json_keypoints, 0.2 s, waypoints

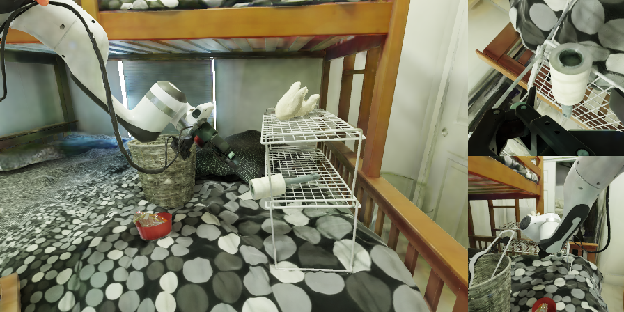R 677 41 246, 34 -73 -59, 51 67 -54, 78. Camera 218 -503 505, 60 74 -30, 78 -63 0
{"arm": {"points": [636.1, 129.0, 317.0, 652.3, 8.4, 272.6, 702.4, 74.2, 220.1]}}

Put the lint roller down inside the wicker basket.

{"arm": {"points": [630.8, 128.3, 299.3, 657.9, 8.7, 257.2, 699.0, 77.9, 201.2]}}
